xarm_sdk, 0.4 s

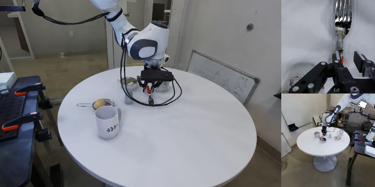R 678 19 31, 3 19 -98, -93 37 4, 30. Camera 328 -597 455, 38 76 -53, 91 -42 4
arm.set_servo_cartesian([678.3, 19.1, 31.3, 177.7, 10.7, -111.9])
arm.set_gripper_position(292)

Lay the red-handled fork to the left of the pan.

arm.set_servo_cartesian([687.1, 17.1, 15.1, 179.7, 10.8, -111.0])
arm.set_gripper_position(293)
